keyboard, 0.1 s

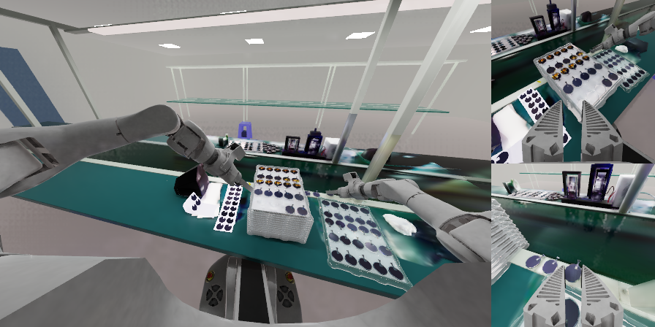R 546 607 676, -8 69 72, 99 0 11, 39. L 6 398 481, 47 80 38, 63 0 -78, 47. Base. Camera 658, 0 51 86, 100 0 0

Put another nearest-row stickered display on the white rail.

R> a1 f6 x15 L> x1
